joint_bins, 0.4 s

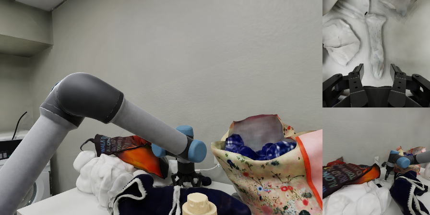R joints -189 -54 85 -126 -83 -48, 725 51 50, 10 10 -99, 64 -77 -1, 49. Camera 31 -507 444, 71 71 -1, 70 -71 -6

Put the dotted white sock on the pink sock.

128 134 131 119 128 127 148
